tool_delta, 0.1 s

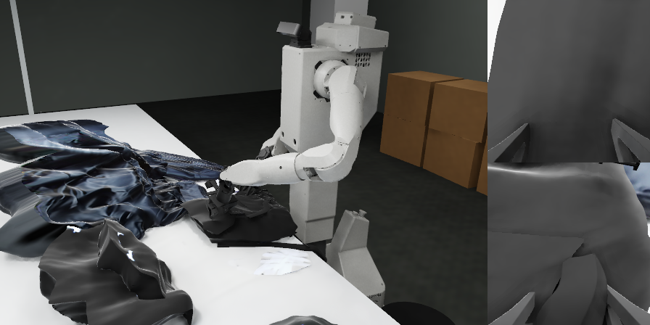R 2 856 1917, -53 76 -37, -57 1 82, 53. L -105 827 1657, -26 91 32, 77 -1 64, 71. Camera 927, 0 34 94, 100 0 0

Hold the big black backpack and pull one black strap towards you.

R498498496499500499519 L492500498499495509501
